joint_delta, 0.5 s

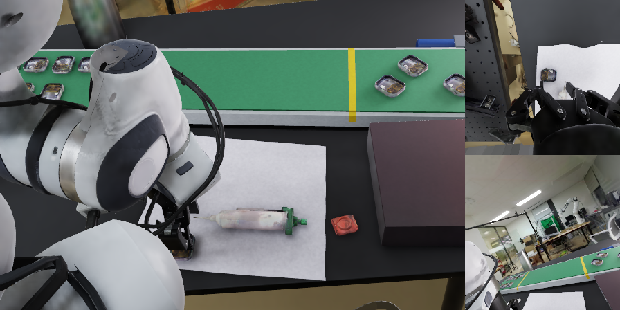R joints 43 6 -38 -169 25 174 70, 319 -19 44, 2 -3 -100, 100 0 2, 61. Camera -123 -204 748, 63 14 -76, 9 -99 -11

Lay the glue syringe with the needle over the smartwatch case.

R440497410557453422426507
